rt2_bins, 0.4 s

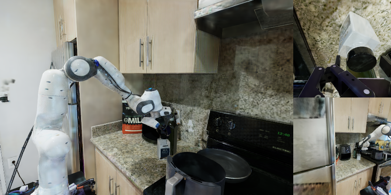R 633 -58 161, 34 0 -94, 0 100 0, 77. Camera -32 -728 569, 60 78 -15, 79 -61 1

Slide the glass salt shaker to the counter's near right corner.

0 128 128 128 128 128 128 32
